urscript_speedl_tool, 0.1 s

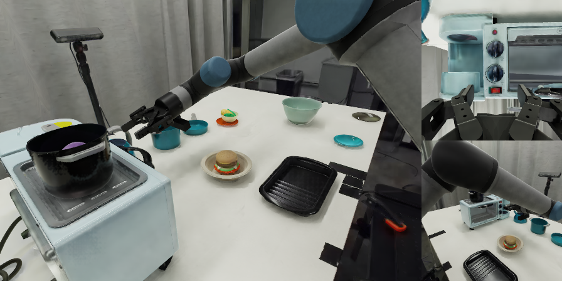R -219 273 591, -66 24 -71, 73 0 -68, 62. Camera 442, -1 46 89, 100 3 0

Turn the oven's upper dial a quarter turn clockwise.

speedl(in_tool([-0.001, -0.001, 0.075, 0.00, 0.01, 0.09]), a=5)
rq_move(159)
